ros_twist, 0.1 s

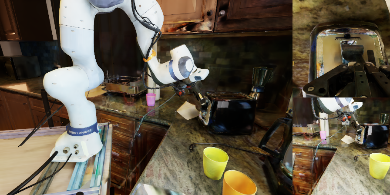R 604 48 121, 47 -4 -88, 18 98 5, 0. Camera 173 -624 422, 16 93 -32, 99 -17 0

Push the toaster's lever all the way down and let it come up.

twist: {linear: {x: -0.033, y: 0.007, z: 0.137}, angular: {x: 0.00, y: 0.00, z: 0.00}}
gripper: {position: 0.000}
